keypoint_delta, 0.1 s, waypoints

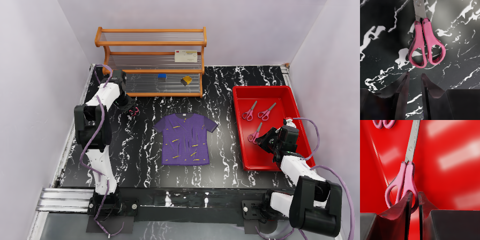R 357 904 428, -4 65 76, 81 46 -35, 9. L -251 906 586, -7 97 24, 66 -13 74, 17. Camera 947, -1 86 51, 100 1 0

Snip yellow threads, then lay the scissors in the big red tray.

R501510500506497502492489510 L494499508494496513490498505
